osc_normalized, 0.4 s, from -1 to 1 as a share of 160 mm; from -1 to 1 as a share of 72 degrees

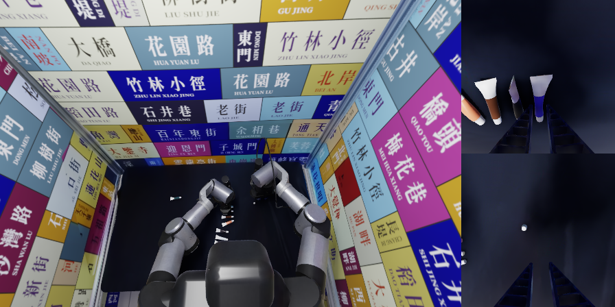R 450 -177 102, -1 1 -100, 15 -99 -1, 22. L 443 2 16, 4 -8 -100, 100 0 4, 19. Camera 45 -12 1314, 49 -1 -87, -3 -100 -1

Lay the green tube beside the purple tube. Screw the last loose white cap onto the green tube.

[0.016, 0.053, -0.107, 0.000, 0.000, 0.000, 0.58, 0.007, 0.049, 0.173, 0.002, -0.001, 0.000, 0.61]
